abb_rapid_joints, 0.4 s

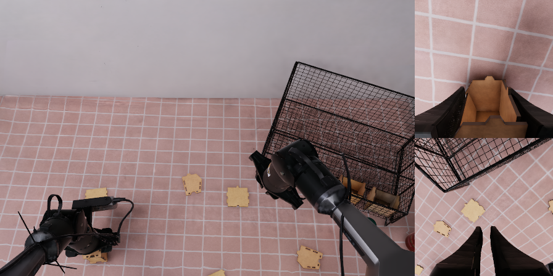R joints 27 95 -76 -2 65 78, 312 -134 154, 13 7 -99, -75 -64 -15, 12. L joints -6 87 -32 -5 38 -9, 204 274 24, -1 0 -100, 12 -99 0, 51. Camera 18 8 939, 47 0 -88, 0 -100 1
T_ROB_R: MoveAbsJ [27.0,95.3,-75.5,-1.7,65.0,78.3], vmax, fine, tool0;
T_ROB_R: g_MoveTo 11.5;
T_ROB_L: MoveAbsJ [-5.7,87.1,-32.1,-5.3,38.4,-9.0], vmax, fine, tool0;
T_ROB_L: g_MoveTo 50.8;

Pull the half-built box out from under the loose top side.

T_ROB_R: g_MoveTo 11.3;
T_ROB_L: MoveAbsJ [-5.5,86.2,-33.4,-4.7,40.5,-9.4], vmax, fine, tool0;
T_ROB_L: g_MoveTo 41.3;
